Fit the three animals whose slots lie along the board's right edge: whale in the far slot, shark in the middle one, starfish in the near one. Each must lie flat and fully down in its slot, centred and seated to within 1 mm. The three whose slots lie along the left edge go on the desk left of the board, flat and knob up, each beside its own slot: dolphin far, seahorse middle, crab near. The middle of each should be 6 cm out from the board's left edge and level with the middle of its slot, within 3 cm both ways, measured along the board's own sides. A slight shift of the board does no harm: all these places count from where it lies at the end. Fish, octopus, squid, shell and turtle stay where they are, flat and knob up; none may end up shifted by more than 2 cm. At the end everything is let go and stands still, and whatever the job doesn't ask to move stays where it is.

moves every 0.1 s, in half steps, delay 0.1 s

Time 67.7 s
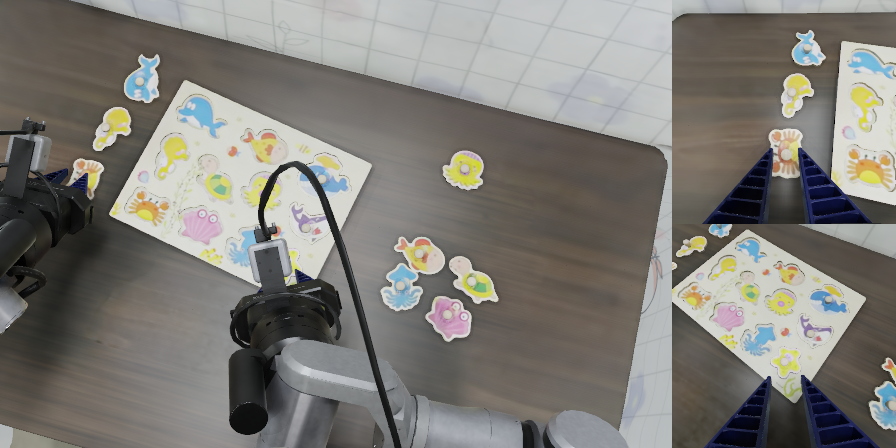C576 R482763298486576564597498524031e552709235 L411774335516570570597500478027e374691235

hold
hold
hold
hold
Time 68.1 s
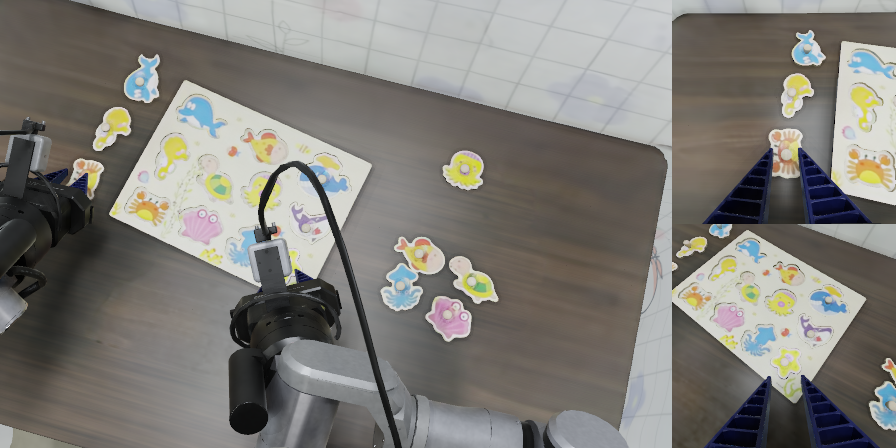C576 R482763298486575564597498524031e552709235 L411774335516570570597500478027e374691235

hold
hold
hold
hold
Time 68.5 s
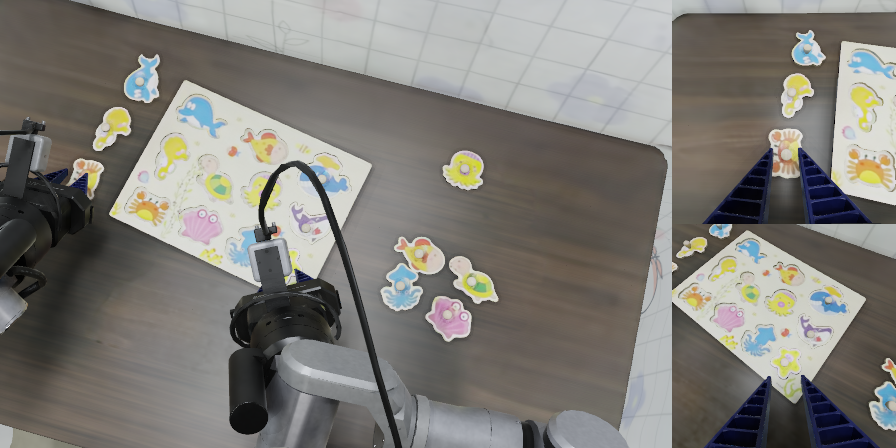C576 R482763298486575564597498524031e552709235 L411774335516570570597500478027e374691235

hold
hold
hold
hold
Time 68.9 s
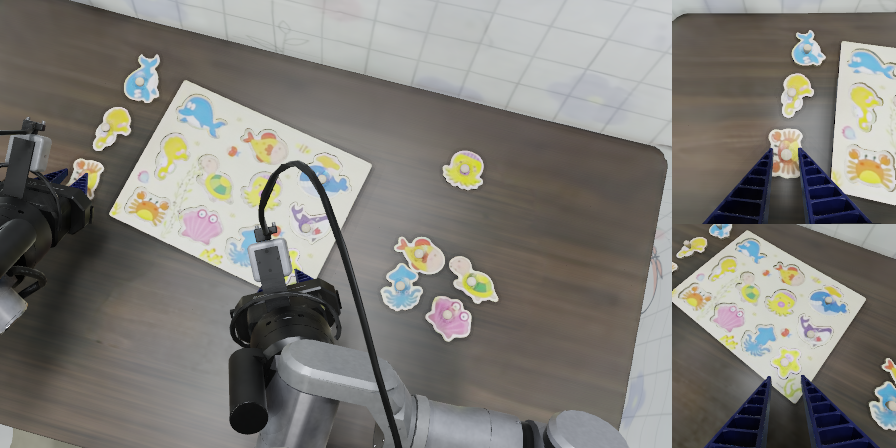C576 R482763298486575564597498524031e552709235 L411774335516570570597500478027e374691235

done
